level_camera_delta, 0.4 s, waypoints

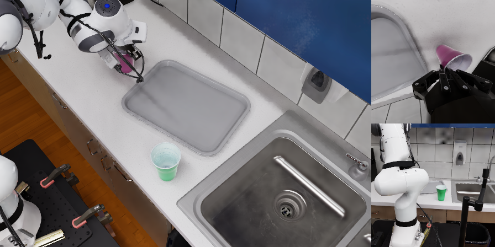R -197 960 999, 5 92 40, -65 -27 71, 7. Camera 1063, 0 81 58, 100 0 0

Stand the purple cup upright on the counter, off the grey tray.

R503502504502501500501
